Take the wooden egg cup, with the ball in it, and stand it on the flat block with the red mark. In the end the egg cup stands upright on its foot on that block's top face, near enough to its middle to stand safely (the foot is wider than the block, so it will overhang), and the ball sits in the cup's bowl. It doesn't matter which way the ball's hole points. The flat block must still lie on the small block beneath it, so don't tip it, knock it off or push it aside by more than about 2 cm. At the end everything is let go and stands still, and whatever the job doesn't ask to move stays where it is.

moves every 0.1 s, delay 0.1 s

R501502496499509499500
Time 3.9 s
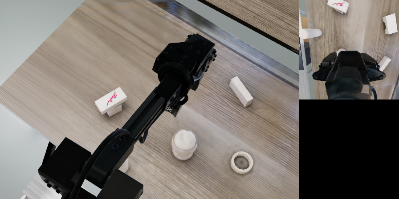C565 R513675333491600499444494417056

R498507493498518499500
R499510484498527498500
R501514476497533498500
R501517474497536498500
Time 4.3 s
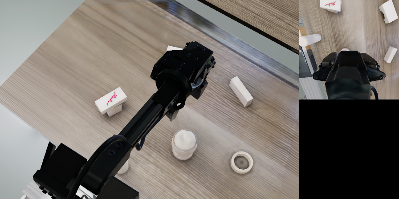C565 R513676330493600499424494436056

R501518476498538497500
R500520482499537497500
R500521487499535497500
R500519493499528499500
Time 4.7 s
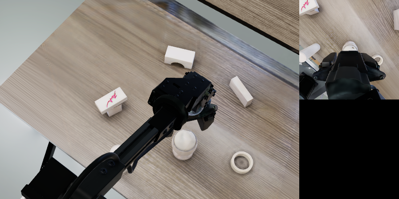C565 R514682322499600500401499484056

R499517496499523500500
R498514498499514500500
R496511498498504501500
R496508498
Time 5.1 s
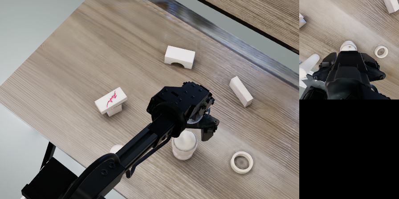C565 R515685321502600502400502509056

R497506499
R496506499
R496506499
R497506499
R497504499
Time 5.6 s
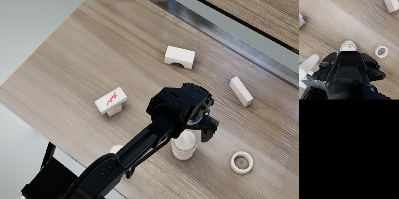C565 R515686320502600502400502510056

R498503500
hold
hold
hold
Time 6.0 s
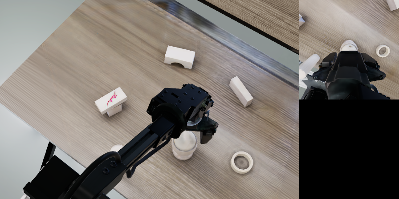C565 R515687320501600501401501510056

hold
R498504500
R497508501
R498515500
R499519500
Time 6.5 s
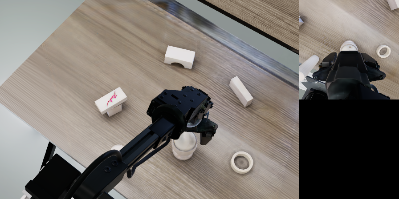C565 R515690320502600502401502511056

R498519499
R498517499
R498511500
R498507500
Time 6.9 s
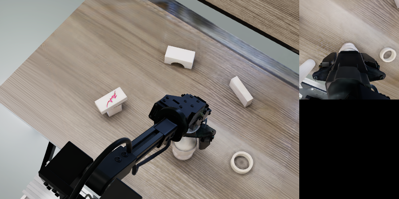C565 R515696320502600501401501511056

R499503500500500500483
R499501500500500500483
R499500500500500500490
R500500500500500500491
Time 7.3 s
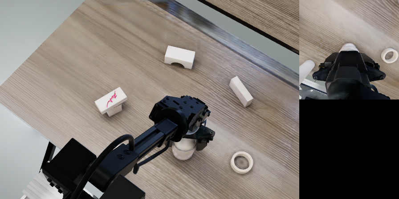C565 R515697320501600501401501512048

R499500500500499500491
R499500500500499500491
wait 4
R500493501500498500490
R500486501500496500490
R499470501500493500490
R498456501500491501490
R486453515503491499490
R472459524503490498490
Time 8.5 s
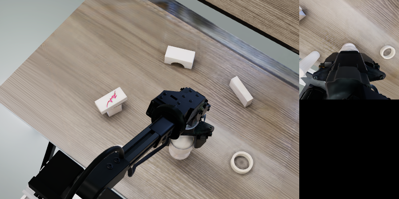C565 R513688319499600498400499503048

R459475530502488498490
R454485532501489499490
R451490532500488500490
R453491531501489500490
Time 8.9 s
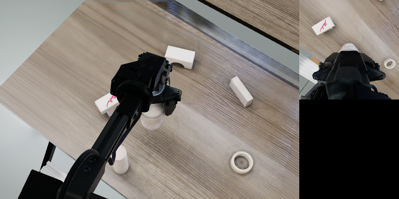C565 R497679332501600501401501489048

R458495527500490500490
R463497524499490500490
R475505517499492500490
R485512511500494500490
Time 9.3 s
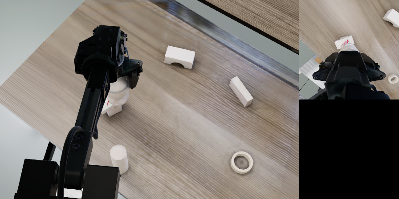C565 R482678342500600502403501475048

R494512505
R499509503
R501503501
R501501500
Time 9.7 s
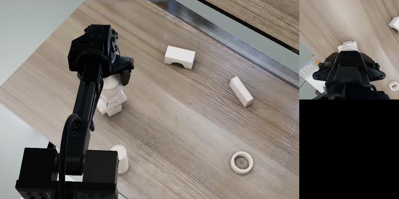C565 R479682345500600502404501471048

R501500500
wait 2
R500503500
R499507498
R498510497
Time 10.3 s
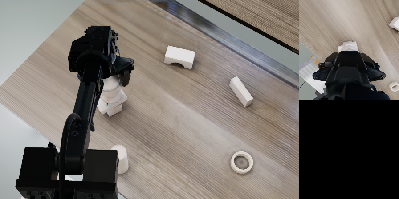C565 R479683344500600502404501471048

R499510498
R499508500
R500505500
R500503499
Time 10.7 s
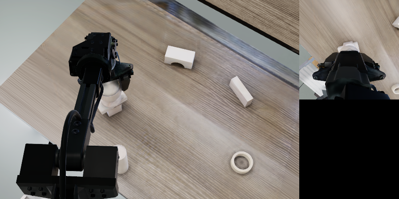C565 R479686344500600502404501471048

hold
hold
R500502500
R500502500
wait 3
R500501500500500500514
R500501500499500500509
R500501499499500500506
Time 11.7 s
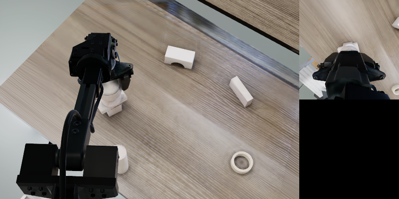C565 R479687344500600502404501471055

R499498499
R500498500
hold
R500493500
R500488500
R500475501
R500464500
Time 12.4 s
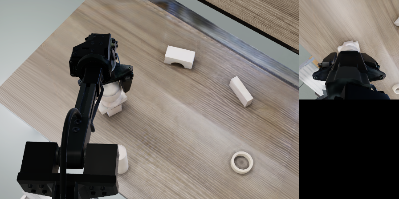C565 R479686343500600499404500471055

R500456498
R500456493
R500470490
R500482489
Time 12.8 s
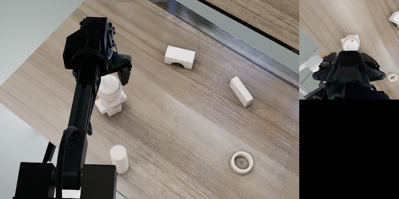C565 R479672341500600498404500471055

R501491492
R500495496
R500499498
R500499498
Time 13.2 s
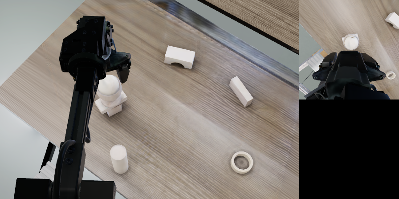C565 R479669339500600502404501471055

R500498498
R500498498
hold
hold
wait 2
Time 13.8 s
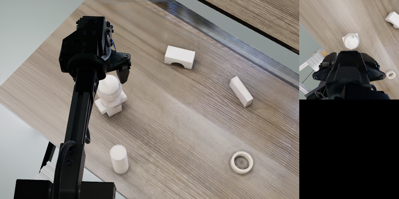C565 R479668339500600501404501471055

hold
hold
hold
hold
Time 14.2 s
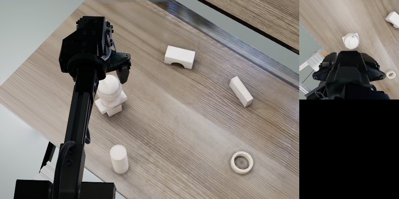C565 R479668339500600501404501471055

hold
hold
hold
hold
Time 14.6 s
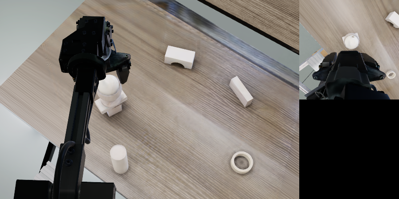C565 R479668339500600501404500471055

hold
hold
hold
hold
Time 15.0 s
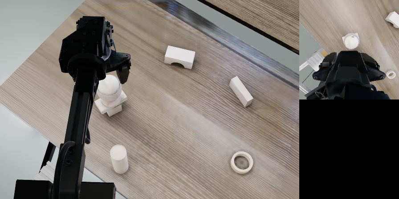C565 R479668339500600501404500471055

done
